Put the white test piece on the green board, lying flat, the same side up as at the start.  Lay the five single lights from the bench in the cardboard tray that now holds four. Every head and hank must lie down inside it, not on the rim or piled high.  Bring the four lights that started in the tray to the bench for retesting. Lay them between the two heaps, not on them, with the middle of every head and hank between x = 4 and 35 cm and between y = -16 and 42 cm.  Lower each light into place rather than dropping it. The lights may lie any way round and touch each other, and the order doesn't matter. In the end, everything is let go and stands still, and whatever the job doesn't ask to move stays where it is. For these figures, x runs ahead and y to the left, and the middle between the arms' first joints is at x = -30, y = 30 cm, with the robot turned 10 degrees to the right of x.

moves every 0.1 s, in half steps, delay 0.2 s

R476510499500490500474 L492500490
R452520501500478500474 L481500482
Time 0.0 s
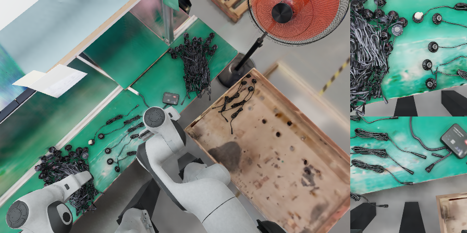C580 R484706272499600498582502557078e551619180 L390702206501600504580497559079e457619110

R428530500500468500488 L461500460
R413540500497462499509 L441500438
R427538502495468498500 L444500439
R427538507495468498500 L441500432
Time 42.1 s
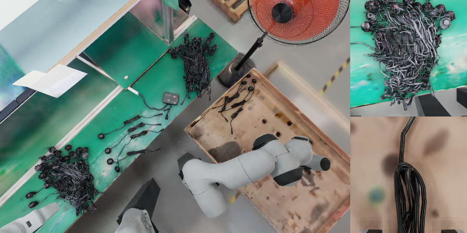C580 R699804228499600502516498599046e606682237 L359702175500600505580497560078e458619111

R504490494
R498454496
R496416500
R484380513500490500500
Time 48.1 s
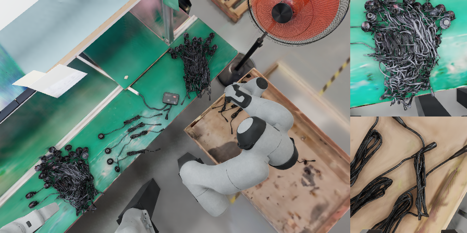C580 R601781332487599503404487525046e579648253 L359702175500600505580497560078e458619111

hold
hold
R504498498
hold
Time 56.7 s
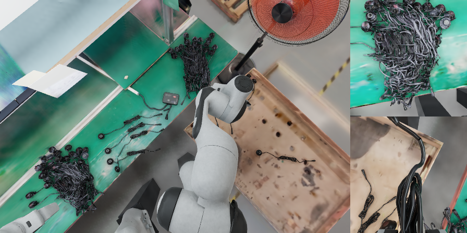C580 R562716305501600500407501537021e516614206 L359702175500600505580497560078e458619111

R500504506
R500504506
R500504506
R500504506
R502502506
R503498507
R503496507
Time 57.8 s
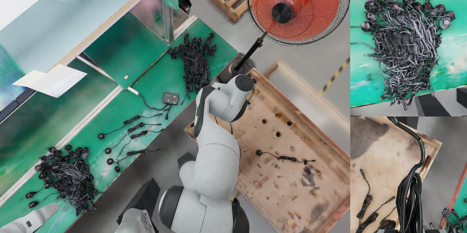C580 R561716306500600500407500536021e517614207 L359702175500600505580497560078e458619111

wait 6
R472498510
R443496520
R427494527
R407490533501502502490
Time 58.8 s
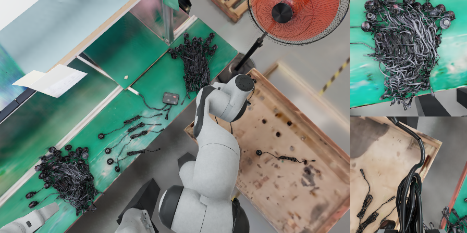C580 R560716306500600500407500536021e517614207 L359702175500600505580497560078e458619111

R399488534
R397488535
R397488535
R397488535500502504490
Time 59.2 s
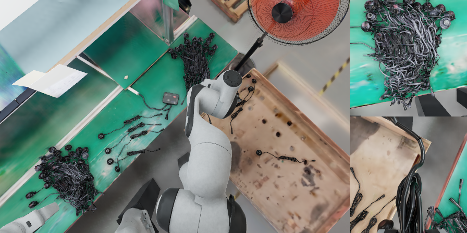C580 R548715311500600501406500535021e516614207 L359702175500600505580497560078e458619111

R399488534
R399490534498504505490
R399490534498504505490e522496517
R397492535498504505490e526496521
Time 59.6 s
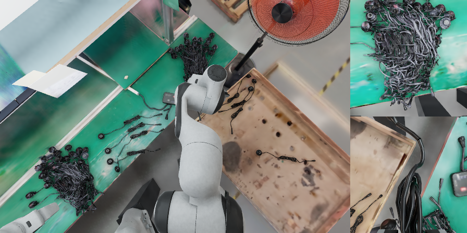C580 R534714316500600502406500535021e515614208 L359702175500600505580497560078e458619111

R397492535
R401494533
R404494534
R402494530
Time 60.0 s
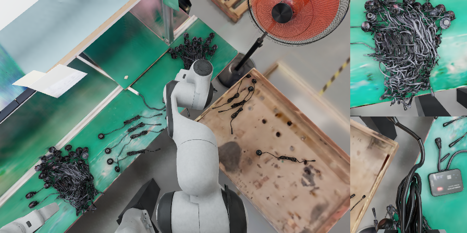C580 R519712321497600503407496536021e517614210 L359702175500600505580497560078e458619111

R401496529
R401496527496500500490
R399498523
R397498519
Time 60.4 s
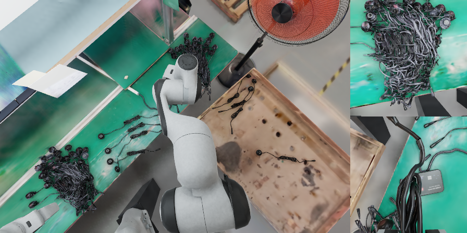C580 R505711326497600503407496536021e519614215 L359702175500600505580497560078e458619111

R399500517496502502490
R397502513
R396504511
R395506509
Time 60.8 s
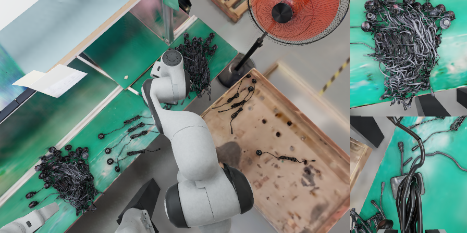C580 R491711329496600503407495536021e522614220 L359702175500600505580497560078e458619111

R393508504
R392510500
R393510498
R392512496498500501490
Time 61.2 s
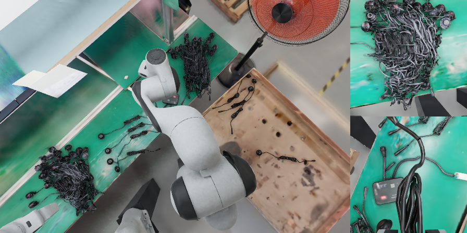C580 R477711330496600503407495536021e525616227 L359702175500600505580497560078e458619111

R392512491e503520558
R393512489e497522555
R394514486
R394516486
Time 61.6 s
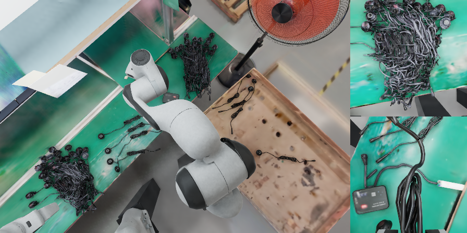C580 R462712329494600502407493536021e527618235 L359702175500600505580497560078e458619111

R396516485
R398516484499500498490
R398516484
R398516484
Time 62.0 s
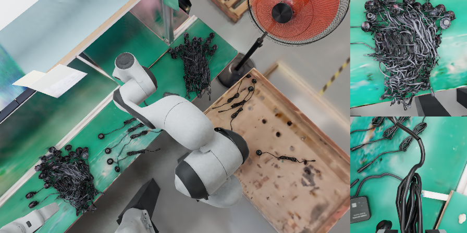C580 R447714326493600503407493536021e525621241 L359702175500600505580497560078e458619111

R399518482
R397520478
R399522475501502497490
R402526469
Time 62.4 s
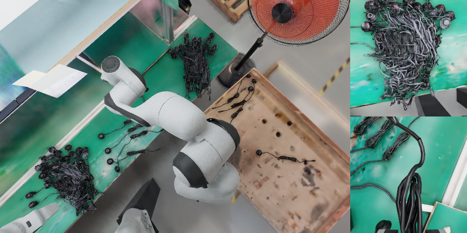C580 R433717324492600502407492535021e522625248 L359702175500600505580497560078e458619111

R406530463
R409532460
R413538454
R417540448
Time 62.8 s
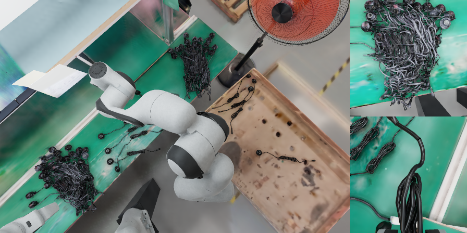C580 R421721318492600501407492536021e517629253 L359702175500600505580497560078e458619111

R421542446
R422544444
R422544444
R424544443
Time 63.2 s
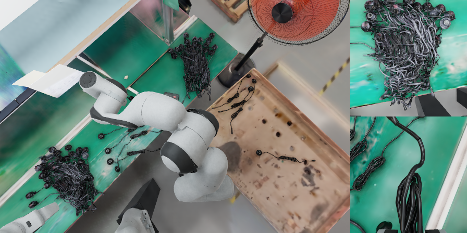C580 R411728310493600500407494536021e511633256 L359702175500600505580497560078e458619111

R424546443e444524500
R424546443e441526499
R424546443506500500490
R427552444506500500490
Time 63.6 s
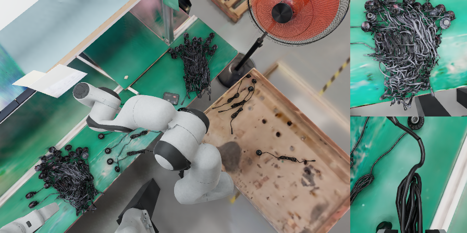C580 R401735302494600500407494536021e505637257 L359702175500600505580497560078e458619111

R427558446
R435558454
R439564458
R440568460
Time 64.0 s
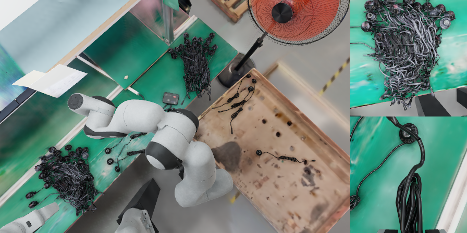C580 R393743293495600500407495536021e498641258 L359702175500600505580497560078e458619111

R444566465
R443568463
R441572464505500502490
R445562467505500502490
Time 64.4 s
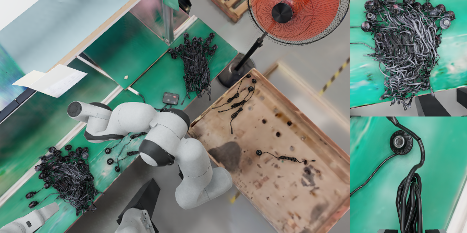C580 R387754287495600500407495536021e491648259 L359702175500600505580497560078e458619111

R447554468505500502490
R448546470506502504490
R446540469508502503490
R445536467508502503490
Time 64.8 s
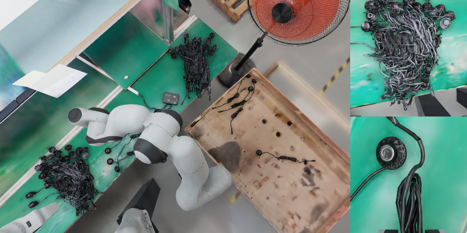C580 R382764282495600499407496535021e485654260 L359702175500600505580497560078e458619111

R447532466507500501490
R447526468507500501490
R459520480508500503490
R469514489508500503490
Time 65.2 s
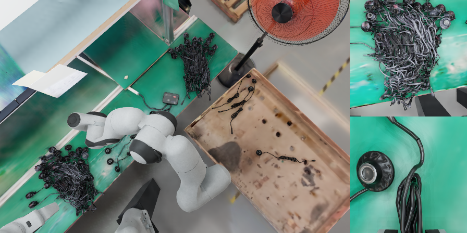C580 R377770278495600500407495536021e481659259 L359702175500600505580497560078e458619111

R477506497508500503527
R482498499506500504527
R481494497506502504522
R481492495505500502500
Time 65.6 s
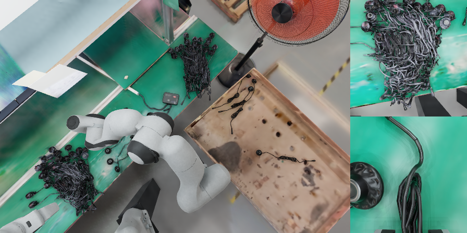C580 R376773277495600500407495536047e479662259 L359702175500600505580497560078e458619111

R482492494505500502500
R482494494505500502500
R484494494
R489496494
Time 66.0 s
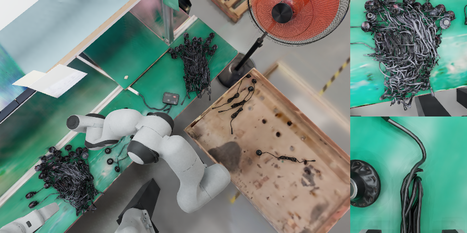C580 R375772277494600501407495536047e479662258 L359702175500600505580497560078e458619111

R494500496
R498460501
R502420504
R519382509500512500500
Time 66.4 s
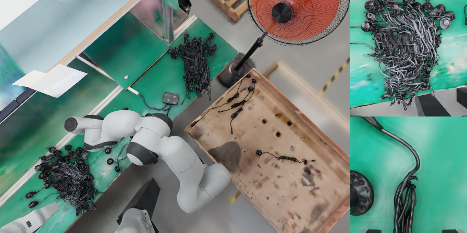C580 R373771276494600502407493536047e478661257 L359702175500600505580497560078e458619111

R543354510498522496500
R579376512497528493500
R611410512494530492500e574386471
R629446508493530490500e575396473
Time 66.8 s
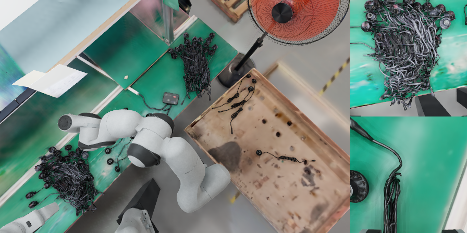C580 R371756279491600504410490543047e481655256 L359702175500600505580497560078e458619111

R639474506493530490500
R638488509495530493500
R634492509496530495500
R634492509496530495500
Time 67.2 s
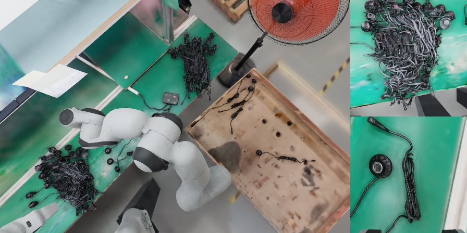C580 R385750284495600504417494556047e489645255 L359702175500600505580497560078e458619111

R636490508496530495500
R633488507496530495500
R633488507496530495500
R633488507496530495500
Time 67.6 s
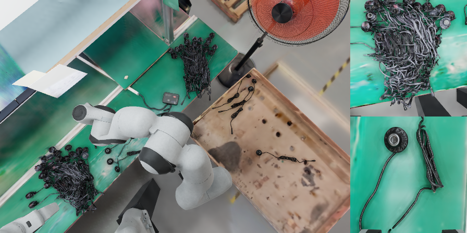C580 R399751288496600503426495567047e496639254 L359702175500600505580497560078e458619111

R630488506496530495500
R630488506496530495500
R623490503497530497500
R613490500498526496500
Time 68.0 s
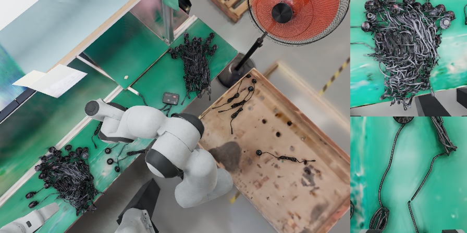C580 R413751292498600502436498577047e503633252 L359702175500600505580497560078e458619111

R600490495498522496500
R580490488498518496500
R568490486497516497500
R562492487497514499500
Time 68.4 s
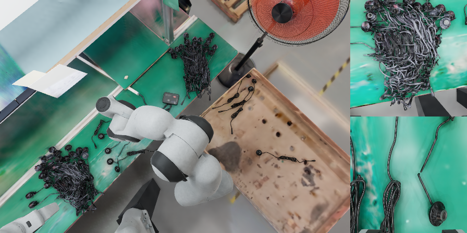C580 R424751295499600501444498583047e507630250 L359702175500600505580497560078e458619111

R560492488497512499500
R558494489499510498500
R557494487498510496500
R555492486498510496500
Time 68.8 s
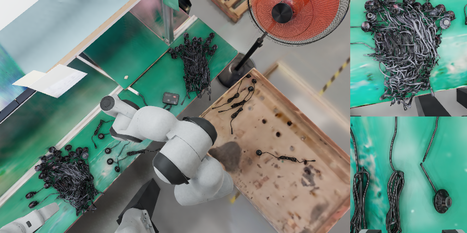C580 R428750296499600501448499586047e509628248 L359702175500600505580497560078e458619111

R553492486497510497500
R550492485497508499500
R546492485499508498500
R541492483
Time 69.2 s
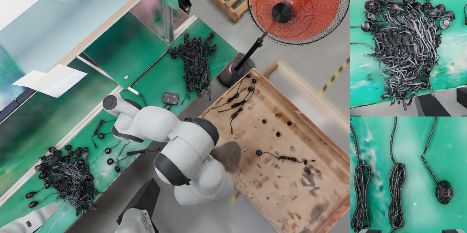C580 R431751297500600501451499587047e510628248 L359702175500600505580497560078e458619111

R537492480
R535492479
R533492482
R532494482
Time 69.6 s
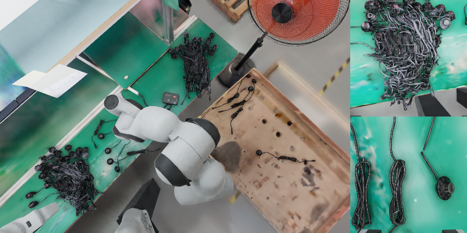C580 R432750297499600501452499588047e511627247 L359702175500600505580497560078e458619111

R524496485
R515498489
R506500493
hold
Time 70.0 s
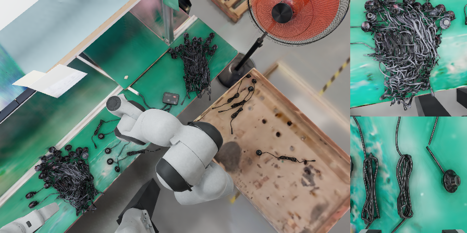C580 R436749295501600501454499589047e511625244 L359702175500600505580497560078e458619111

R494504502
R493504503
R493504503
R493504503
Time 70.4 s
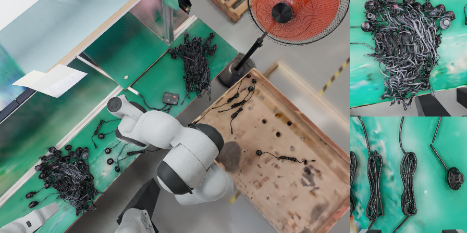C580 R437749294501600501454499589047e512624243 L359702175500600505580497560078e458619111

R493504503
R494504502
R494504502
R494504502
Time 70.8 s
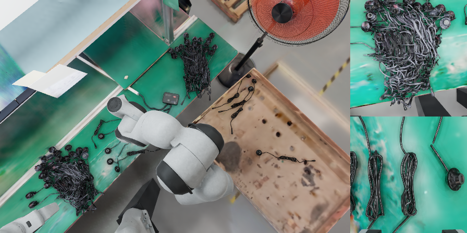C580 R436749294501600501453499588047e512624243 L359702175500600505580497560078e458619111

R495504504
R495504504
R495504504
R496504502
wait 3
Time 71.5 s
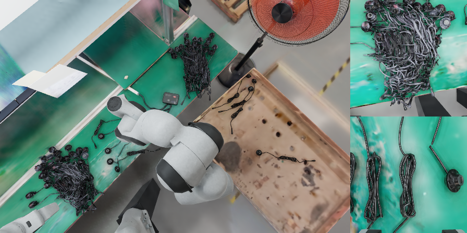C580 R436750295500600500454500589047e512625244 L359702175500600505580497560078e458619111

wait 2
R486522488
R471544478500498500500
R468550476
R467572479
R473586487
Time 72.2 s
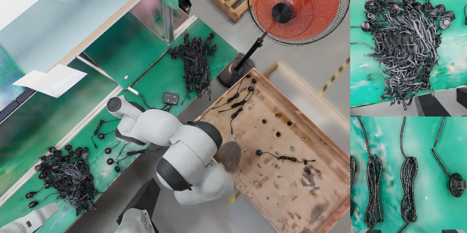C580 R434753292500600499452501588047e510627246 L359702175500600505580497560078e458619111

R481580495
R487578499
R491574504
R492564508
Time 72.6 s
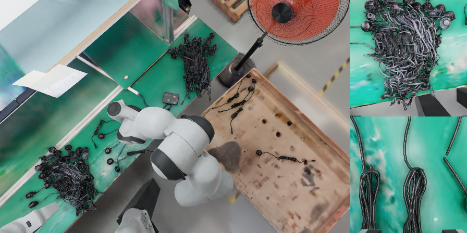C580 R431764289499600498451502587047e506632252 L359702175500600505580497560078e458619111

R494558507
R493546505
R493538505
R493528505
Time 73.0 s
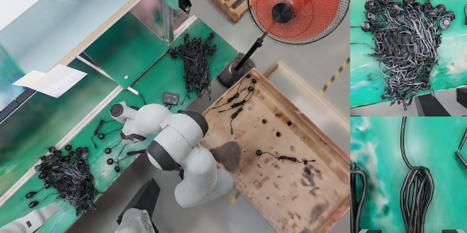C580 R431772290500600497452502588047e503637257 L359702175500600505580497560078e458619111

R493520505
R496514506506502498500
R496512506506502498500
R498508505506502500500
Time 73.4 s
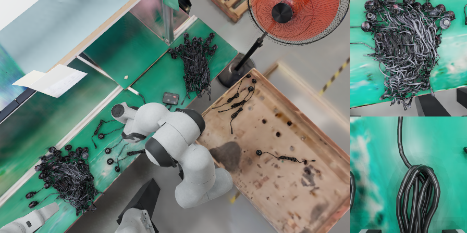C580 R430776290500600497452502588047e501640258 L359702175500600505580497560078e458619111

R498506505506502500500
R497506503506502500493
R497504503506502498493
R497504503506502498486
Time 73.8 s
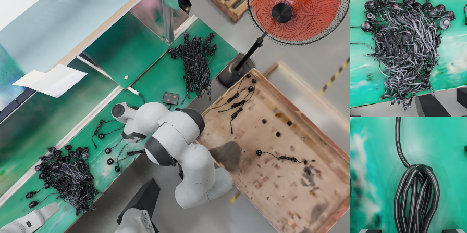C580 R430776290499600497452502588043e501640259 L359702175500600505580497560078e458619111

R496504502506502498486
R496502502504500498493
R498502501502500499486
R500500500500500500493
